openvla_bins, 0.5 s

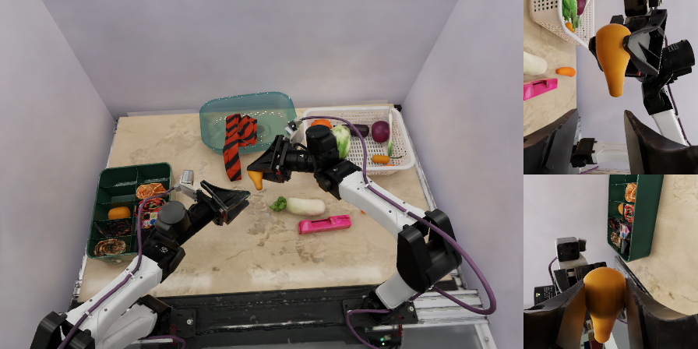R -18 -14 832, -91 -10 41, 34 42 84, 39. L -48 61 799, 70 -56 44, 11 -53 -84, 49. Camera 961, -1 -51 -86

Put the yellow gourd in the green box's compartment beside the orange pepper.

128 128 127 128 128 128 79 142 115 134 121 128 127 141
